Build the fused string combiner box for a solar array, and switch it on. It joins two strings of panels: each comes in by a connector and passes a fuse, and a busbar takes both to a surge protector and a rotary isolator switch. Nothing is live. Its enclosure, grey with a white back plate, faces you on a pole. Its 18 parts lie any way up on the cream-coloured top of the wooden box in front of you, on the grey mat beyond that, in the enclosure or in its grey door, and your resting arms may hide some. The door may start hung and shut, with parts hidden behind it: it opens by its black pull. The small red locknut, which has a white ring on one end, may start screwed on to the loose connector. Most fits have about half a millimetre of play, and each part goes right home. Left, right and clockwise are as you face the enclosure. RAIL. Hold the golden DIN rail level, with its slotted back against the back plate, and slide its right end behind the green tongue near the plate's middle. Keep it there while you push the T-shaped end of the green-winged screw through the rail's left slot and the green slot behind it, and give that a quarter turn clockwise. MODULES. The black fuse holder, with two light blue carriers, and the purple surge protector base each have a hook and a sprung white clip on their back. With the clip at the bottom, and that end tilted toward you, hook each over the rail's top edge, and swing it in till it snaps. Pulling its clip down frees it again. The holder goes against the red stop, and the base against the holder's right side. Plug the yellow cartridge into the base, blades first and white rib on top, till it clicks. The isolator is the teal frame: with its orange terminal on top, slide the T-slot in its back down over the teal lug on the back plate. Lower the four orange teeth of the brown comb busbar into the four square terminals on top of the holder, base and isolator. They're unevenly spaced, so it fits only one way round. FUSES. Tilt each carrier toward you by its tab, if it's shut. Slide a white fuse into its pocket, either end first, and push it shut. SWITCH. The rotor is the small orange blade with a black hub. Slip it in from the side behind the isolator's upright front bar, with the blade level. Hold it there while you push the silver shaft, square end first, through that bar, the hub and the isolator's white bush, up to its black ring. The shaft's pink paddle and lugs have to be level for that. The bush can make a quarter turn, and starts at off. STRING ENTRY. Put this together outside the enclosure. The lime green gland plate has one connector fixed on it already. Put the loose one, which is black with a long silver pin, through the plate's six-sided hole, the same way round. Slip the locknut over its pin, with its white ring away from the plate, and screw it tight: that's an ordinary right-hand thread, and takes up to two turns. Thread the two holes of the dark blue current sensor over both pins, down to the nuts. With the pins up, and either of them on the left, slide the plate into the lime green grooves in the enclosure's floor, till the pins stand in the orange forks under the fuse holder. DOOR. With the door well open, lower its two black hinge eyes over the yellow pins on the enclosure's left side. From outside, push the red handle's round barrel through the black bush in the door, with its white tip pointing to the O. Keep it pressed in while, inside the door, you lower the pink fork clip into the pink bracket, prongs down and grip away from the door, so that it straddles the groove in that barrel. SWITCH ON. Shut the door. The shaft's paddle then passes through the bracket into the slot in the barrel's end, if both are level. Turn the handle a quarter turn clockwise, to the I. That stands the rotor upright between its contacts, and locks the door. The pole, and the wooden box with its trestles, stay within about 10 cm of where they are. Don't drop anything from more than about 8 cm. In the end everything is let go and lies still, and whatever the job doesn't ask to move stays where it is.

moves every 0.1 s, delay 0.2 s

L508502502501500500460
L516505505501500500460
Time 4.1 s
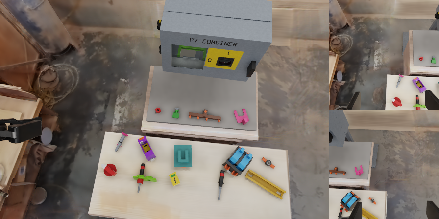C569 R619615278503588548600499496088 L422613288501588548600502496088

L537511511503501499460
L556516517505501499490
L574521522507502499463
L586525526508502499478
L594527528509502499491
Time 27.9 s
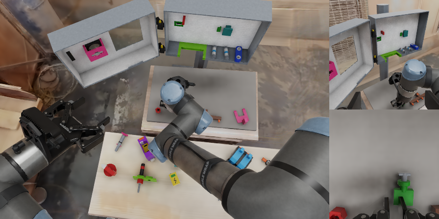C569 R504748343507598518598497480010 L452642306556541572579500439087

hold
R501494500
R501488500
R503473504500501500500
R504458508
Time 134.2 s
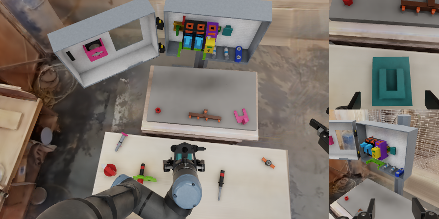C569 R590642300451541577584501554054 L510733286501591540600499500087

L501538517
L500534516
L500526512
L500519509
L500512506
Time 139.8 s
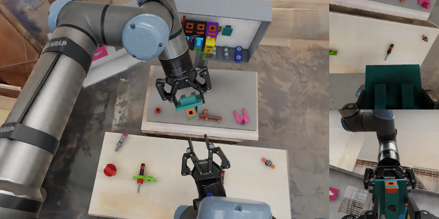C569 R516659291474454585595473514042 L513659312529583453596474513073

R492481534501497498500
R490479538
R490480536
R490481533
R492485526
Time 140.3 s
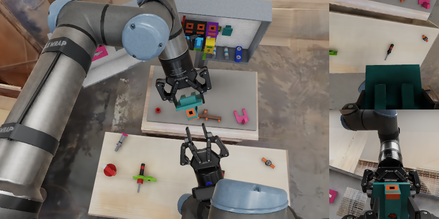C569 R514655298472454584594471516042 L513659312529583453596474513073

R494488519
R496492512
R498494507
R499496504500500501460
R499497502500500501460
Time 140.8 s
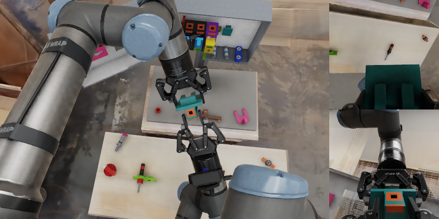C569 R512652306471454584594471516042 L513659312529583453596474513073

R500497501500500501460
R500498500
R500498500500500500467
R500498500500500500473
R500499500500500500473
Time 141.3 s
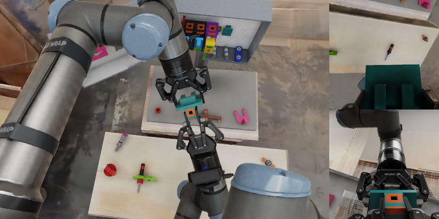C569 R511651307471454584594471516027 L513659312529583453596474513073

R500499500500500500473
L500501499500500500514
L500501499500500500514
L500501499500500500514
L500501499500500500514
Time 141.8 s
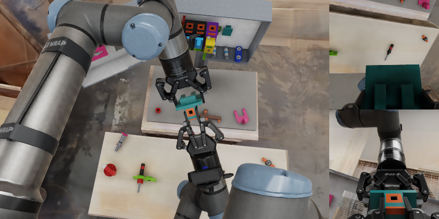C569 R511651307471454584594471516028 L513659312529583453596474513073

L500501499500500500513
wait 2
L498495503
L497490506
L492476514
L487464522
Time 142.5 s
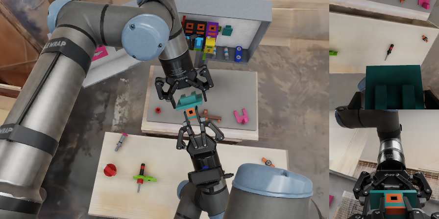C569 R511650307471454584594471516028 L513659312529584453596474513087

R505500505497502501490 L482454527501500500500
R511499509494504503490 L478448531502501500500
R526496523486510507490 L467457522514503498500
R539492535479514511490 L457469512526506496500
R549490550474518514490 L448483500538509494500
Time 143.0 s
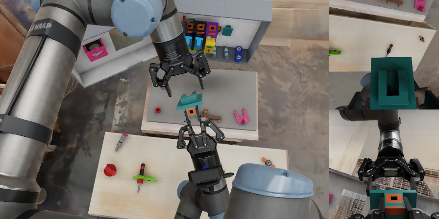C569 R512651308473455585595472516028 L509648318529584454596474512087

R555489561472520515490 L441491492547511492500
R554490570473519514490 L437497487552512492500
R552490576476518513490 L435500484555512492500
R545491575479515512490 L435502482556512492500
R540492572482513510490 L435502482557512492500
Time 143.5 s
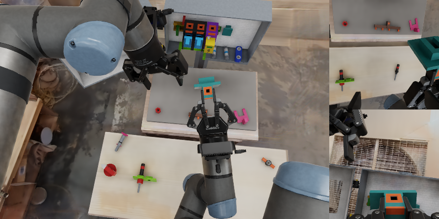C569 R525649323492477597599486505028 L494642319532594486594467492087

R533493562486511508490 L435502481557512492500
R527494553488509507490 L436502481557513492500
R522495543491507506490 L437501481556512492500
R518495537492506505490 L438501481555512493500
R515496531494505504490 L442500482552511493500
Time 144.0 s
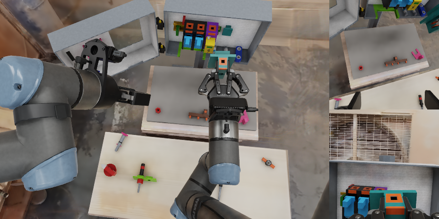C569 R536647344506495600600495493028 L474642313542584536588472462087

R512496528495504503490 L445499483550510494500
R511496525496503503490 L455499487541508495500
R509496523496503503490 L463498490534506496500
R508496521497502503490 L475498494523503497500
R508496520497502502490 L484498497514502498500
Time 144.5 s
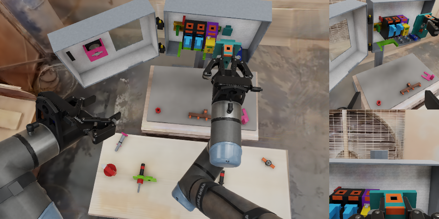C569 R540647353511503599599498489028 L458643307553553566581492441087

R507496519498502502490 L491499499507501499500
R506496518 L495499500503500499500
R506496518498501501490 L497500500
R505497518
R504499519
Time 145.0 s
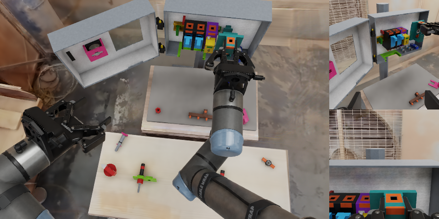C569 R542646359513506599599499487028 L453642306556542572579500439087

R504499519
R504499519
R504499520
R504499520
R504499521
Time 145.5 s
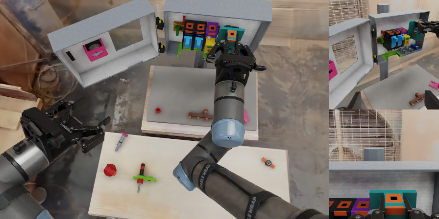C569 R543646365514507599599499486028 L452642306556541572579500439087

R503499520
R503499519
R503499516
R502499514
R502499510
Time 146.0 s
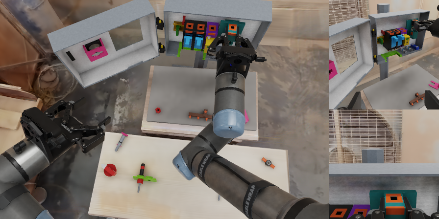C569 R544646371514507599599500486028 L453642306556541572579500439087

R501499506
R500499503
hold
hold
hold
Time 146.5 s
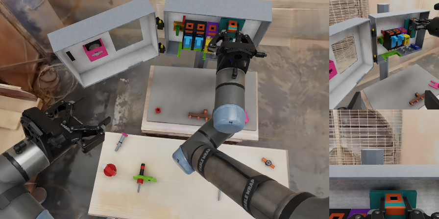C569 R545646373514507599599500486028 L453642306556541572579500439087

R500499502
R501499503
R501499505
R502499507
R502500508
R502500508
R501502506
R501502505
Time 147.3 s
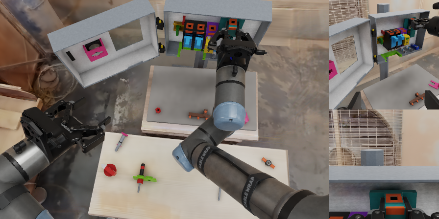C569 R545645375514507599599500486028 L452642306556541572579500439087

R501503503
R501504502
R501505501
R501505500
R500505500
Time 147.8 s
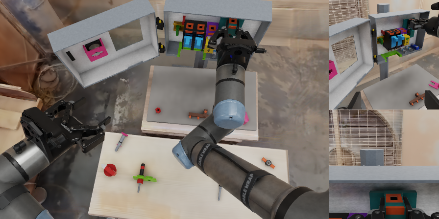C569 R545646376514507599599500486028 L452642306556541572579500439087

R500505500499501501490
R500507500
R500507500497501501490
R500509500497500501490
R500510500
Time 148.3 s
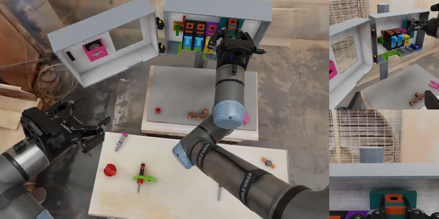C569 R545647376514508599599500486028 L452642306556541572579500439087

R501509500
R501509500
R501507500
R500508500
R500508500
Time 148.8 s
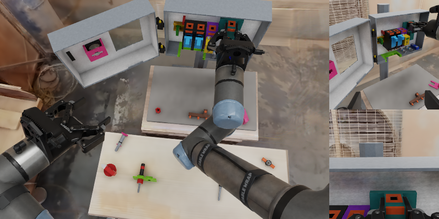C569 R545650377514510599599500486028 L452642306556541572579500439087

R500507500
R500508500499500500490
R500508500
R501508500
R501508500
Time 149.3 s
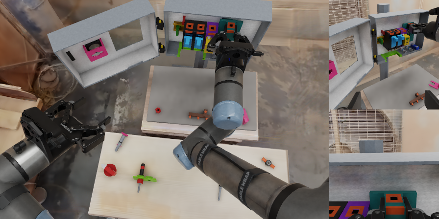C569 R545652377514510599599500486028 L452642306556541572579500439087

R500500500
R500500500
hold
R500499499
R500498494
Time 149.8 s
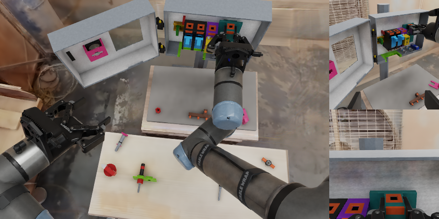C569 R545653377514511598599500486028 L452642306556541572579500439087

R500498489
R500498488
R500497490
R500496497
R500496501
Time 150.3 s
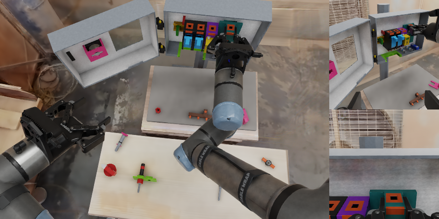C569 R545653376514511598599499486028 L452642306556541572579500439087

R500496503
R499496508
R499496513
R499493511
R499495509
R500495508
R500495509
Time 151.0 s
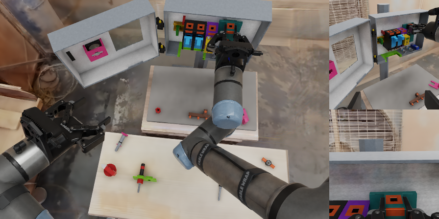C569 R545652377514511598599500486028 L452642306556541572579500439087

R500497507
R500500500
hold
R500500495
R501500490
R501500489
R500498491
R500497498
R500497499
R499497504
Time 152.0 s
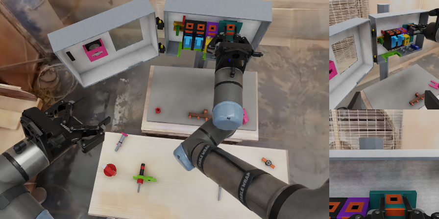C569 R545653376514511598599500486028 L452642306556541572579500439087

R498497509
R498497514
R497494516
R498496509
R498496508
R498496508
R498496507
R498496507
R498495507
R500500500
hold
R500500499
hold
R500500498
R500501497498500500490
R500502497
R500503498
R500503498
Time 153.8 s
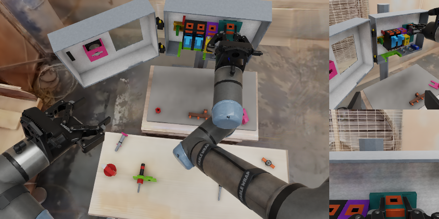C569 R545652377514511598599500486028 L452642306556541572579500439087

R500504499
R500504499
R500505499
R500505499
R500505499
R500504499
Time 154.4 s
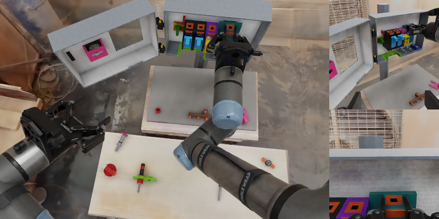C569 R545654377514512598599500486028 L452642306556541572579500439087

R500505499
R500505499
R500506499
R500506499
R500507499
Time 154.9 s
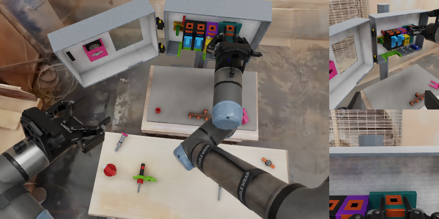C569 R545654377514512598599500486028 L452642306556541572579500439087

R500507499
R500500500
R500500500500500500490
hold
hold
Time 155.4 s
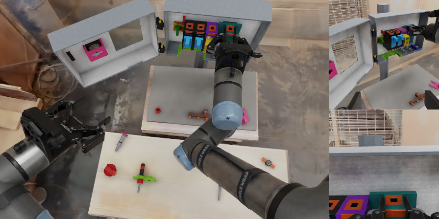C569 R545654377514512598599501486028 L452642306556541572579500439087

hold
R500500500500500500514
R500500500500500500507
R500500500500500500507
R500500500500500500507
R500500500500500500507
hold
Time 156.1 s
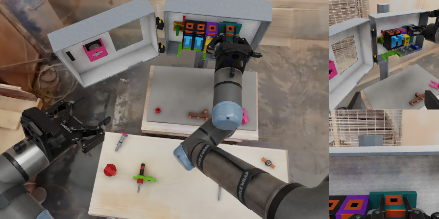C569 R545654377514512598599501486033 L452642306556541572579500439087

hold
hold
R499500495 L504504501499500501460
R498499490 L508508503498499502460
R496497475 L518519507494498503460
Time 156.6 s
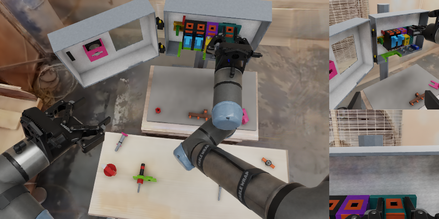C569 R545654377514512598599501486034 L452642306556541572579500439087

R494494462 L526528510491496504490
R493492450 L536539514487495505463
R493491441500499500500 L543547517484494506478
R508489434497493500500 L551554520482492508492
R523488429495488499500 L557560523480491509493
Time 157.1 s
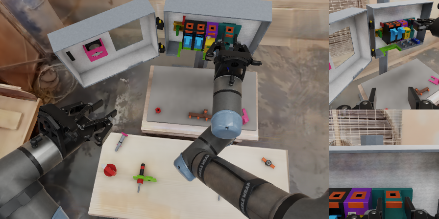C569 R544654369514512598599500486034 L458648308553548570581498441047

R539487425492482499500 L562565525478490510500
R549486422491478499500 L566568527478490510500
R557486420490475498500 L569571528477490510500
R561487418489474498500 L571573528476490511500
R562487417488473498500 L572574528476489511500
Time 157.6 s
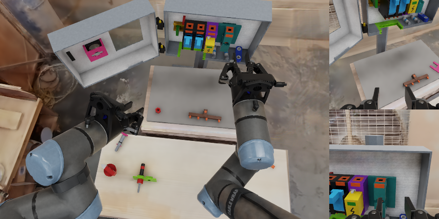C569 R551650348501518598600498499034 L475667315542567561586493449039

R562488416488473498500 L572575527475489512500
R562488416488473498500 L573575527475489512500
R562488416488473498500 L573576526475490512500
R560488418489473498500 L573576526475490512500
R558488420489474498500 L572576526475490511500
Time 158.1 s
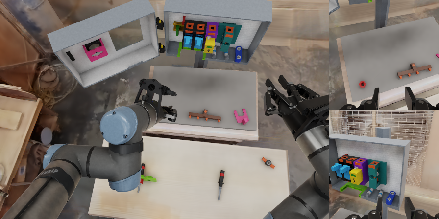C569 R570646325475530592596497527034 L496689324528585545592490461039

R548490433491479499500 L572576526475490511500
R538491445493483499500 L572576526475490511500
R525493463496489500500 L570574525475490511500
R515495477498493500500 L568572524476491511500
R508496488499496500500 L557560519480492509500
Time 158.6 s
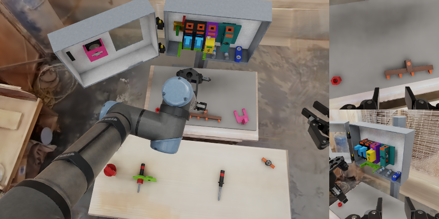C569 R587643304455540580587499550034 L517711333515596522596492473039

R504497494 L546549515484494508500
R501498497 L530533509489496505500
R500499498 L518521506493497503500
R500499499 L509512503496499502500
L505506502
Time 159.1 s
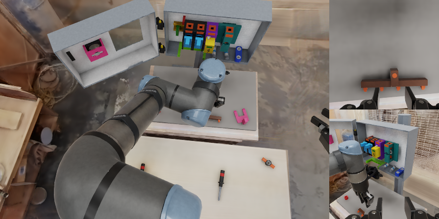C569 R590643300451542577584500554034 L534728339505600503598495482039

L502503501
L501502500
hold
hold
hold
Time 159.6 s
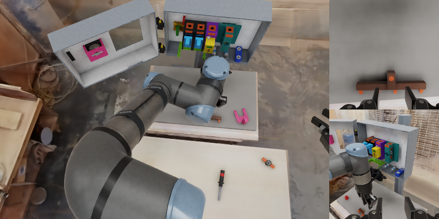C569 R590642300451541577584500554034 L535730339504600501598496483039

L501506500
L502511500501500501500
L504523500502500502500
L505533500502500502500
L504540500
L503545500
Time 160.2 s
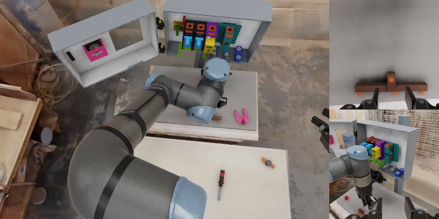C569 R590642300451541577584500554034 L535733339503600502598497483039

L502542501
L501538500
L501529500
L501521501
L501513501
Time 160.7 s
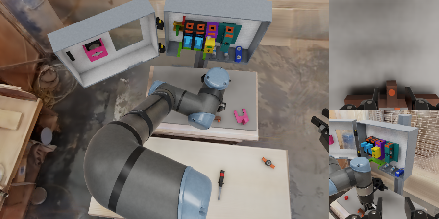C569 R590642300451541577584500554034 L536746339502600502598498483039

L500507501
L500503501501500500461
L500501500501500500461
L500500500501500500461
hold
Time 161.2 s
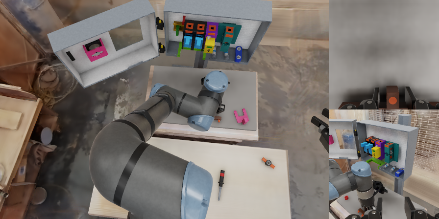C569 R590642300451541577584500554034 L536749340502600503598499483039

L499501499500500500471
L499500499500500500483
L499500499500500500483
L499500499499500500483
L499495499
L499490499
L499475499
L500460501
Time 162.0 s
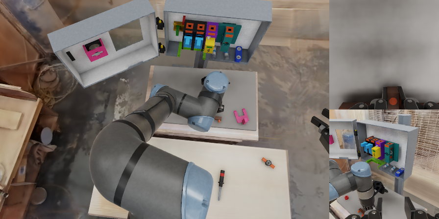C569 R590642300451541577584500554034 L536749339502600503598499482017

L500443504503500499490
L500432505506500499490
L497420511518500497490
L494412515528499495490
L493404520538499493490
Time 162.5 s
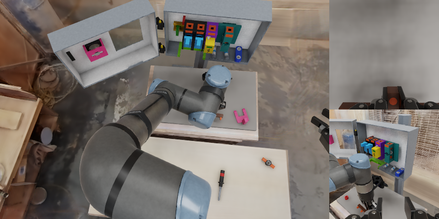C569 R590642300451541577584500554034 L536735340502600505598499482017

L492398524544499492490
L491394525548498491490
L490392526550498491490
L489391525551498491490
L489392524551498491490
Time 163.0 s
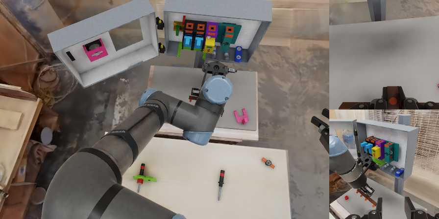C569 R590642300451541577584500554034 L534707347508589546599500483017

L489398522548498491490
L490405520545499492490
L491416516539499493490
L492427514534499494490
L493440511528499495490
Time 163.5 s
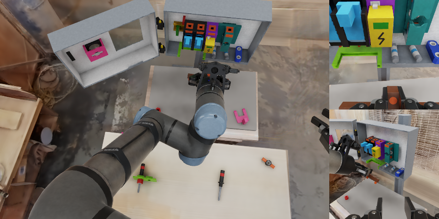C569 R590642300451541577584500554034 L531680354513558580599500484017

L494449510524499496490
L495456509521499496490
L496460509519499497490
L496464508518499497490
L496466508516499497490
